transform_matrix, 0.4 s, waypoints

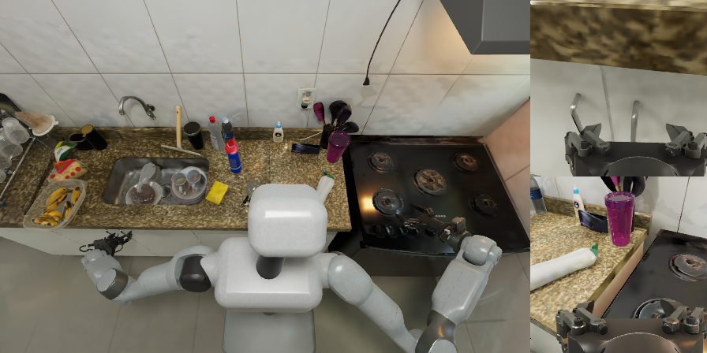R 291 -568 217, 70 40 -58, 48 -88 -2, 89. L 296 805 -146, 71 11 -69, 16 -99 1, 89. Camera -162 -4 1275, 50 2 -87, 2 -100 -1
right matrix: 0.521 0.482 0.704 0.291 0.266 -0.876 0.402 -0.568 0.811 -0.023 -0.585 0.217; gripper: 0.089
left matrix: 0.684 0.157 0.713 0.296 0.113 -0.988 0.109 0.805 0.721 0.006 -0.693 -0.146; gripper: 0.089

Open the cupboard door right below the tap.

right gripper: 0.086
left matrix: 0.684 0.158 0.712 0.295 0.114 -0.987 0.110 0.806 0.721 0.006 -0.693 -0.146; gripper: 0.086
